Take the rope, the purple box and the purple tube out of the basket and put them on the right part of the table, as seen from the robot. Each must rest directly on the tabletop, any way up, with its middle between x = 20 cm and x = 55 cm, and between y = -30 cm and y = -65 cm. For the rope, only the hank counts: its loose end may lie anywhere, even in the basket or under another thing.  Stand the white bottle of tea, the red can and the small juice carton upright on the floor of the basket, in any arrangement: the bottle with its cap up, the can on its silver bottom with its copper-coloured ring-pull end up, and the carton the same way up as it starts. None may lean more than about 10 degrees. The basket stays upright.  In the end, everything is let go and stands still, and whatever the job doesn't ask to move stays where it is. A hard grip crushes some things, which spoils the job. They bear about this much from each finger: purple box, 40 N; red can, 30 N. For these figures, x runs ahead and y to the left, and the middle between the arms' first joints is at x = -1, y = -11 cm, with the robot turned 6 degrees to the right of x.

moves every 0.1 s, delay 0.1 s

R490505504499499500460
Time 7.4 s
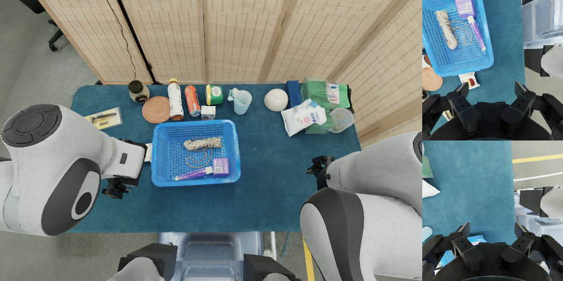C569 R570640263500600501487501401085e556557145 L446642276499600501485501401085e431558158

R481510509499497500460
R472515513498496500460
R473516514498496500466
R473514514498496500476
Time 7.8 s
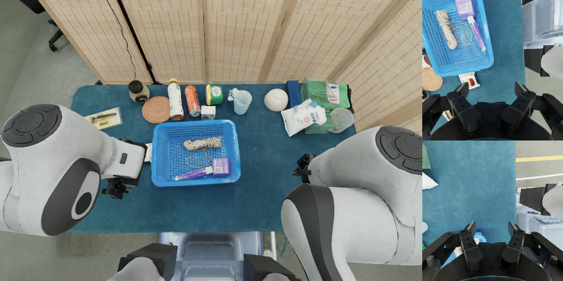C569 R562645266500600499491499400057e557555150 L446642276499600501485501401085e431558158

R472514514499496500486
R472514514499496500500
R473514513498497500500
R473514514498497500500
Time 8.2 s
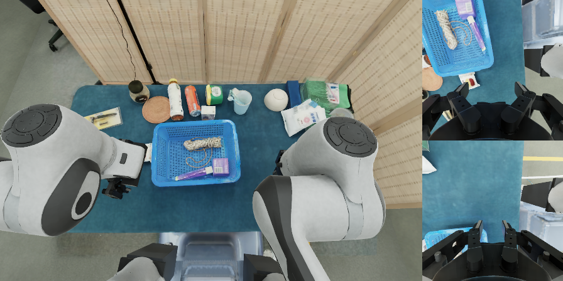C569 R551651272500600497497497400038e557552159 L446642276499600501485501401085e431558158

R472515514498496500500
R472515514498496500500
R472515513498496500500
R472514514498496500500
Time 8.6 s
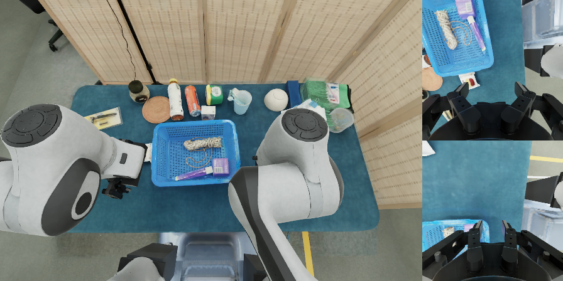C569 R540657277501600494504494400038e556550170 L446642276499600501485501401085e431558158

R472514513498496500500
R472514514498496500500
R473515514499496500500
R473515514499496500500
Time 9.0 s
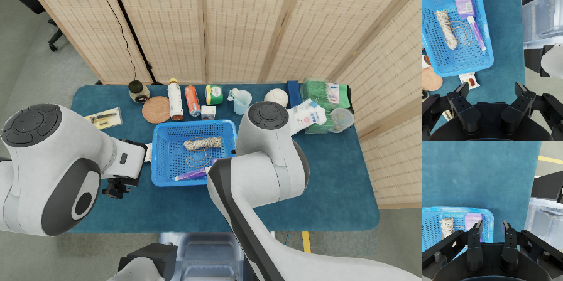C569 R528662282501600492510492401038e555550182 L446642276499600501485501401085e431558158

R474515513498497500500
R473514514498497499500
R473515515498496499500
R473517513498496499500
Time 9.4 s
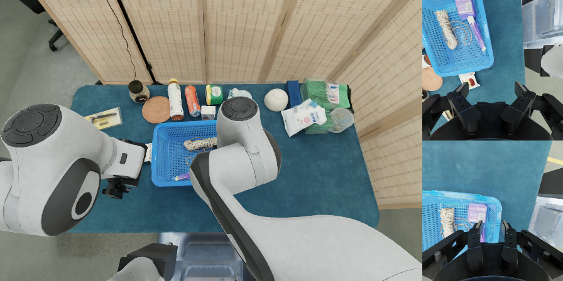C569 R517669288502599490515489402038e553551195 L446642276499600501485501401085e431558158

R474518513498496500500
R477521512499496500500
R479523511499497500500
R483527509499498499500
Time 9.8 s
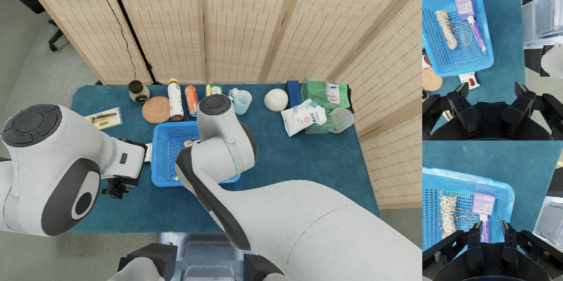C569 R507677292502599487521487403038e550555207 L446642276499600501485501401085e431558158

R485528509499498499500
R492518505
R495516503
R497515502
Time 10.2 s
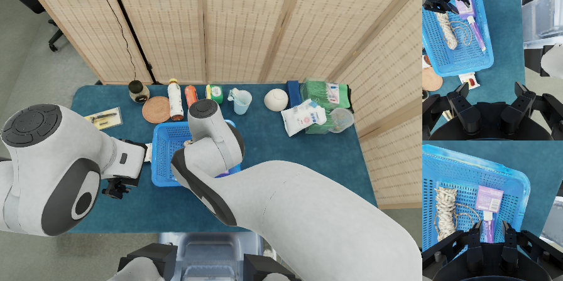C569 R502686295503599486523486404038e548559217 L446642276499600501485501401085e431558158

R496520502
R497516502
R499509503
R500508502
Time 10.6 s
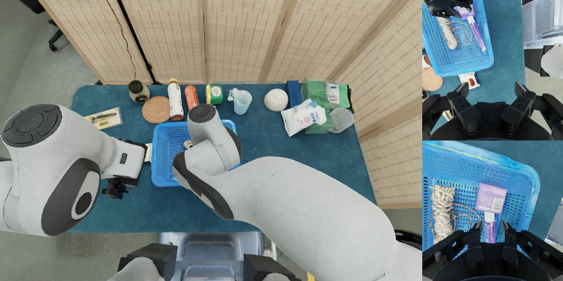C569 R501692295503599486523486404038e547561220 L446642276499600501485501401085e431558158

R500510501
R500510501500499500500
R499508501
R499508501
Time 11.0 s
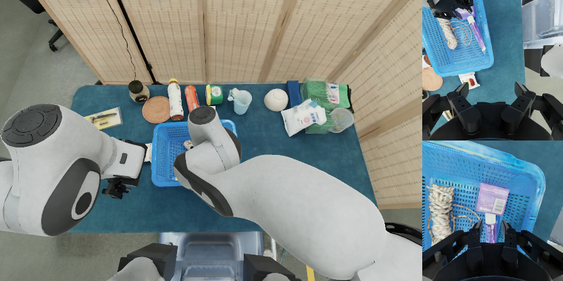C569 R501695295503599486524486404038e547562222 L446642276499600501485501401085e431558158

R500509501
R500506501
R500502501
hold
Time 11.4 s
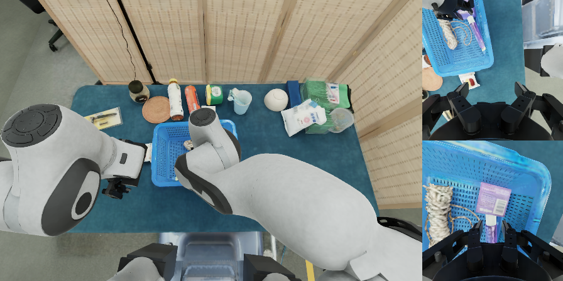C569 R500698295503599486524486404038e546563224 L446642276499600501485501401085e431558158

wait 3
R498511498499498499500
R495520496497497499500
R495517497497498499500
R498513502
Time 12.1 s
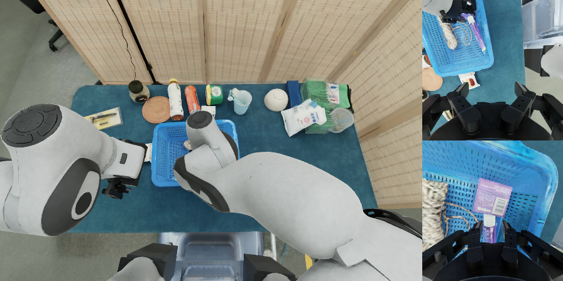C569 R499703294505599484526483405038e545565226 L446642276499600501485501401085e431558158

R501509502
R500514499
R499511500
R500507501
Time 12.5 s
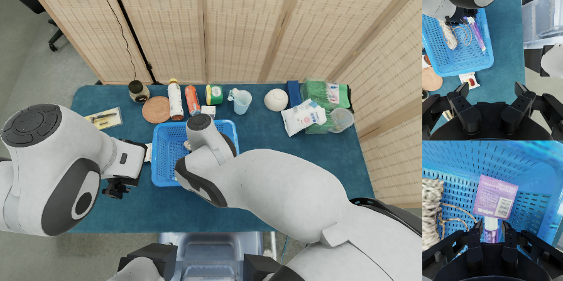C569 R499707294505598483526482405038e544568229 L446642276499600501485501401085e431558158

R500505501
R500508501
R500509501
R500508501
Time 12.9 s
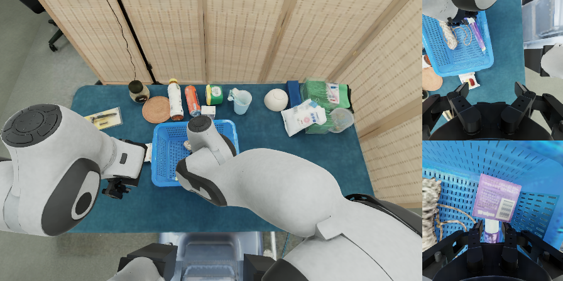C569 R499710294505598483526482405038e544569231 L446642276499600501485501401085e431558158

R499507501
R499504501500500500462
R499502501500500500462
R500500501500500500466
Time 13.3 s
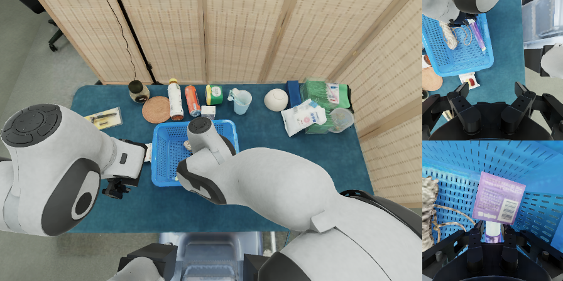C569 R499712294505598483526482405031e543570232 L446642276499600501485501401085e431558158

R500501500500500500473
R500501500500500500473
R500501500500500500473
R500487500
R500473500
R500452499
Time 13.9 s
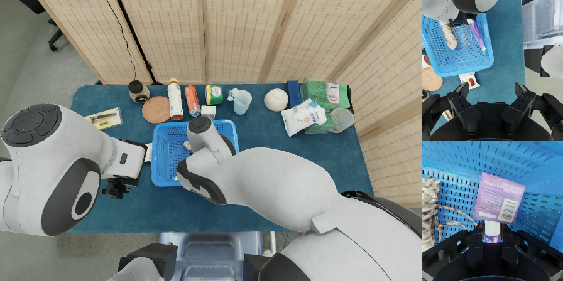C569 R499710295505598484526483405027e544569230 L446642276499600501485501401085e431558158

R499443497
R507443495
R513447494500500501490
R523461492501500502490
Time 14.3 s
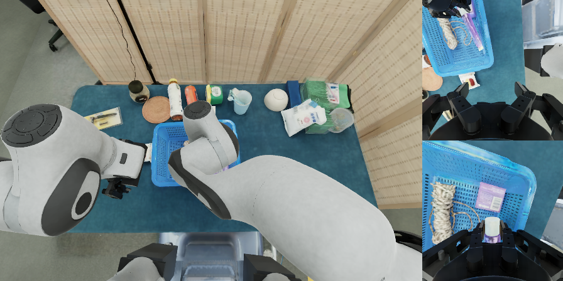C569 R501687294506599484526483405027e547560218 L446642276499600501485501401085e431558158

R527472490
R531487488501499501490
R531492489502499501490
R531496489
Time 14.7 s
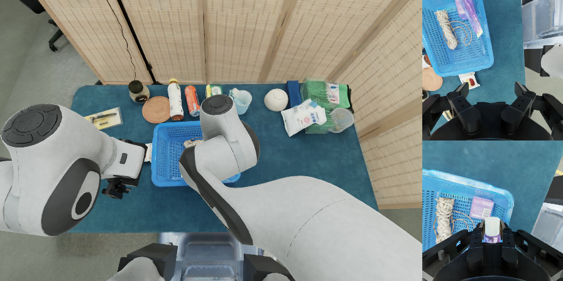C569 R513677291505599486527485405027e551554206 L446642276499600501485501401085e431558158

R532498488502500502490
R532499490
R532499490503500502490
R532499489
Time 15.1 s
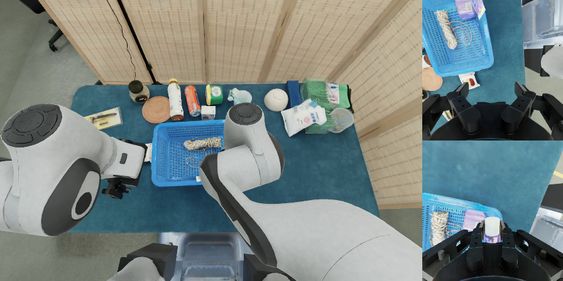C569 R526676287504599488527488404027e554551197 L446642276499600501485501401085e431558158

R532499489503500501490
R533500489
R532499490503500501490
R533499490
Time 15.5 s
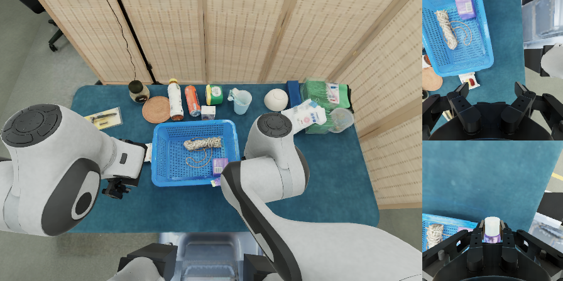C569 R540676283503600492527491404027e556550189 L446642276499600501485501401085e431558158

R532499490503499501490
R532500490
R533500490502500501490
R534500490502500501490
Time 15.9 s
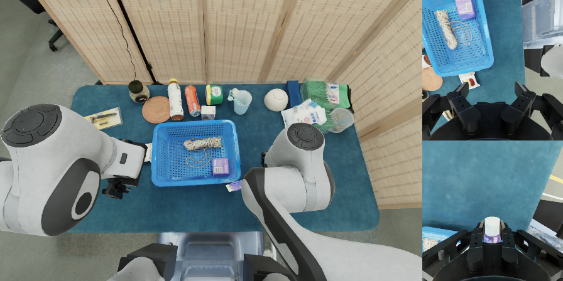C569 R554676279502600494527494404027e557549183 L446642276499600501485501401085e431558158

R533501490503499501490
R531507489
R530511490502500501490
R527519493
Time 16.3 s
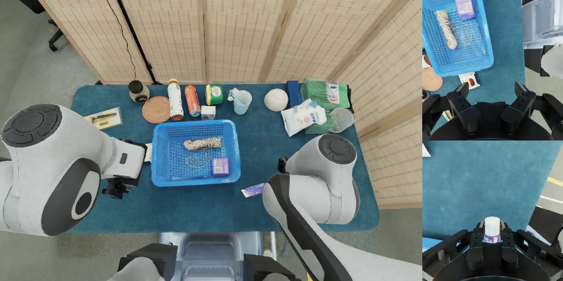C569 R567678274501600497527497404027e559549179 L446642276499600501485501401085e431558158

R524524494502500501490
R515531496
R511532498
R505533500
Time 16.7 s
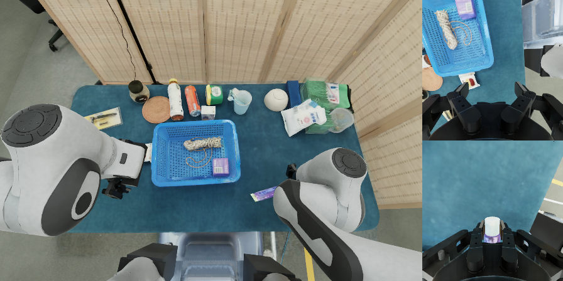C569 R576689272500600499527499404027e561550186 L446642276499600501485501401085e431558158

R503533501
R501520501
R501517501
R500515501
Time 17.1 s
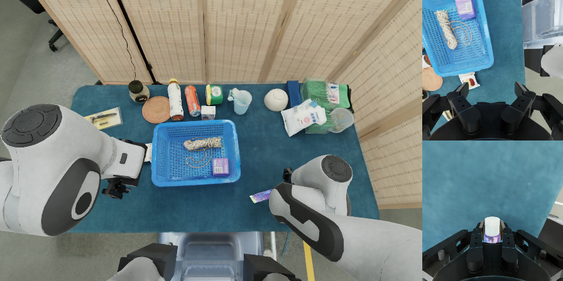C569 R577700272500600499527499404027e563552199 L446642276499600501485501401085e431558158

R500521500
R500515501
R500509502
R500507501
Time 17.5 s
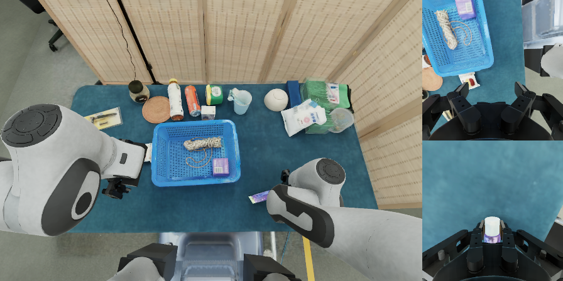C569 R577707272500600499527499404027e564554206 L446642276499600501485501401085e431558158

R499510500
R499509501
R499506502
R500506501
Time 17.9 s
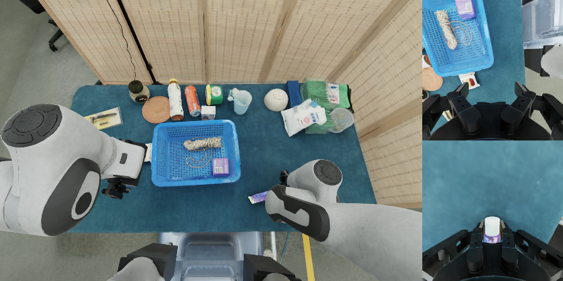C569 R577710272500600499527499404027e565555210 L446642276499600501485501401085e431558158

R500507500
R500505500
R500501501501500500521
R499498501501500500521
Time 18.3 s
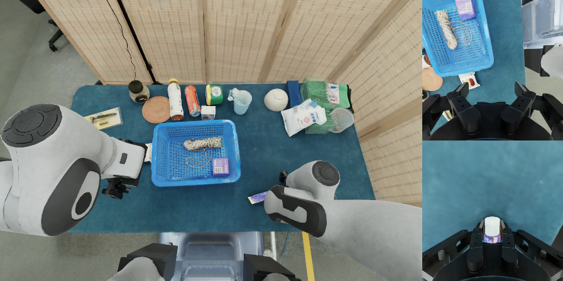C569 R577713272500600499527499404027e565556212 L446642276499600501485501401085e431558158

R499499500501500500521
R499499499500500500514
hold
hold
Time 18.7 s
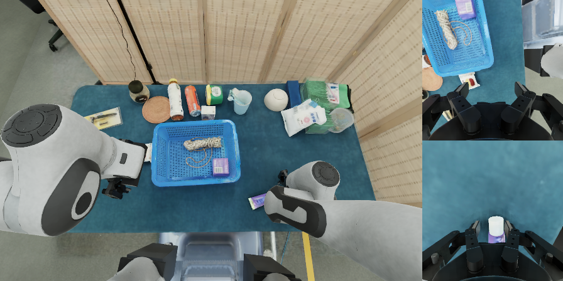C569 R577712272500600500527500404048e565556212 L446642276499600501485501401085e431558158

hold
hold
hold
hold
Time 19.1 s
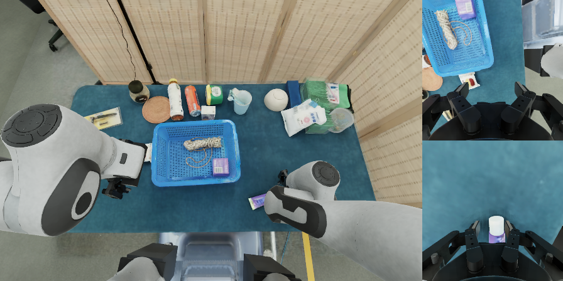C569 R577712272500600499527499404049e565556212 L446642276499600501485501401085e431558158

hold
hold
R500486500
R500472500
R500452500
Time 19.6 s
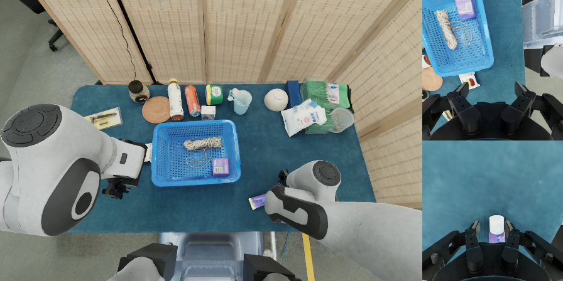C569 R577709272500600500527500404049e564555208 L446642276499600501485501401085e431558158

R500445499
R493445502
R485449505499501500500
R475465509498503500530
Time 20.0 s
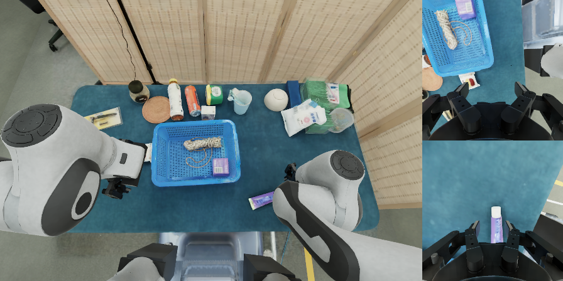C569 R575687273500600500526500404049e561550186 L446642276499600501485501401085e431558158

R472477511498503500530
R469491512498503500527
R468495513498504500517
R467499514498504500508
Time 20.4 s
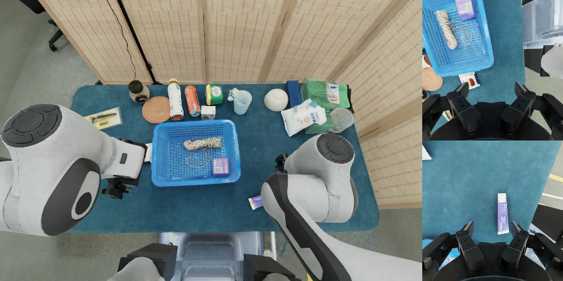C569 R563678277501600498522497402074e559549180 L446642276499600501485501401085e431558158

R467500515498503500500
R468501514498503500500
R467501514498504500500
R467501514498504500500
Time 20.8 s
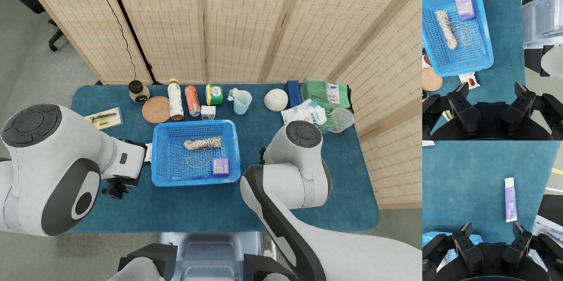C569 R549677282501600495517495402078e557550187 L446642276499600501485501401085e431558158

R467501515498504500500
R467501515498504500500
R467501514498503500500
R467501514498503499500
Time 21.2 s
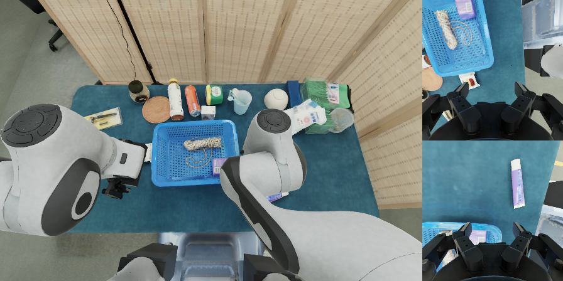C569 R535677288502600493511492401078e555551195 L446642276499600501485501401085e431558158

R468501515498504499500
R469506515498503499500
R470511514498503500500
R473519512498503500500
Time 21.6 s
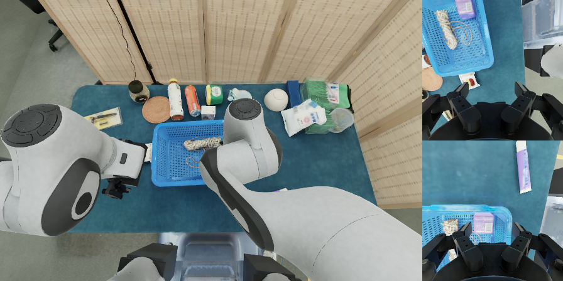C569 R522678293502599490506490401078e553553204 L446642276499600501485501401085e431558158

R476523512498503500500
R487516508
R493516506
R496516503
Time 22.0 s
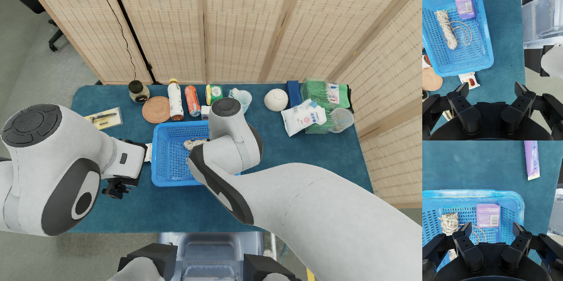C569 R514686296502599487503487401078e551557214 L446642276499600501485501401085e431558158

R495522503
R496517503
R498510504
R499508503
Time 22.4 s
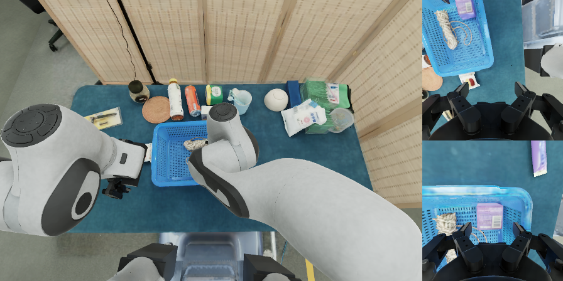C569 R512692297502599487503487401078e550559218 L446642276499600501485501401085e431558158

R500512502
R500512502
R500509502
R499508502
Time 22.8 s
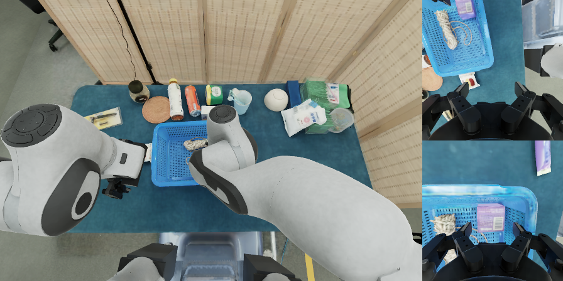C569 R512696297502599487503487401078e550561220 L446642276499600501485501401085e431558158

R500509502
R501507502
R500504502
R500502502
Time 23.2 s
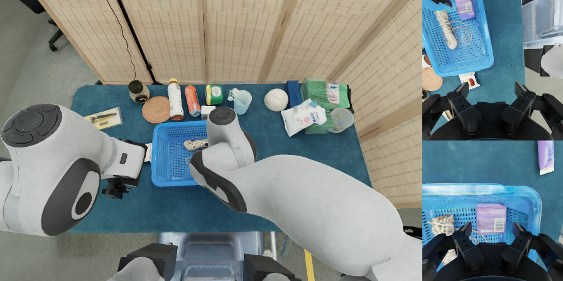C569 R512698297502599487503487401078e550561222 L446642276499600501485501401085e431558158

R500502502
R500502502
R500502502
hold
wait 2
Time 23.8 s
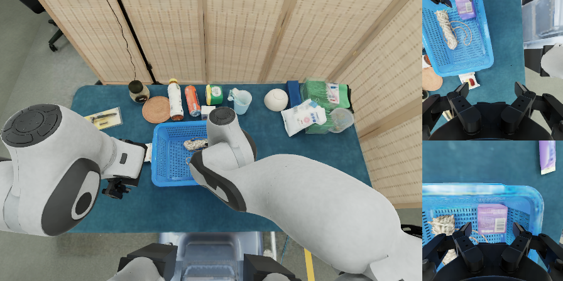C569 R512698297502599488503488401078e549562222 L446642276499600501485501401085e431558158

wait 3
R500509500
R500516500
R501519500
R501511501
R500505502
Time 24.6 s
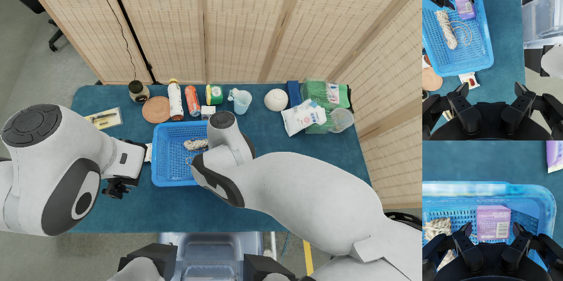C569 R512704297502599487503487401078e549564226 L446642276499600501485501401085e431558158

R499506501
R499509501
R500508502
R500506502
